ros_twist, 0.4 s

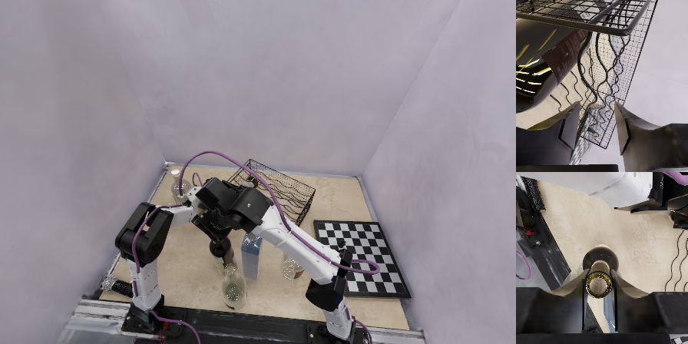R 198 112 293, 23 55 -80, 92 -40 0, 28. L 478 65 128, 76 -49 -43, 38 -21 90, 47. Camera -94 -27 873, 70 3 -72, 8 -100 3

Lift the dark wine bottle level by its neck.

right_twist: {linear: {x: 0.000, y: 0.000, z: 0.000}, angular: {x: 0.00, y: 0.00, z: 0.00}}
right_gripper: {position: 0.000}
left_twist: {linear: {x: 0.014, y: -0.011, z: -0.014}, angular: {x: 0.00, y: 0.00, z: -0.01}}
left_gripper: {position: 0.042}
